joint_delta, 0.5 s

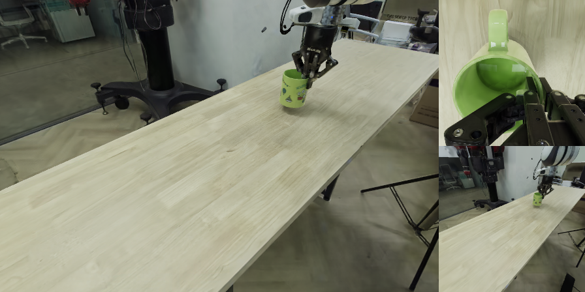R joints -30 42 1 -98 3 142 -121, 589 -325 101, 3 2 -100, -100 0 -3, 7. Camera 286 338 413, 57 -54 -62, -70 -71 -4

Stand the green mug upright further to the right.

R509538487534484492481493
